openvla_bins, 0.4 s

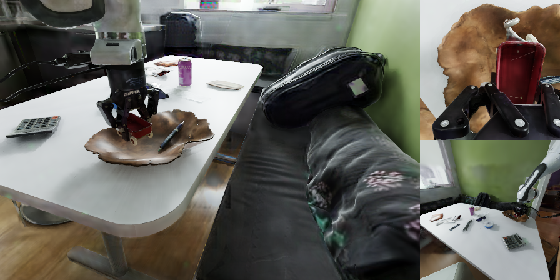R -178 -18 525, -4 86 51, 66 -36 66, 49. Camera 317, 4 -86 -50

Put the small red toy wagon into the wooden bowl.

128 134 131 128 128 128 25
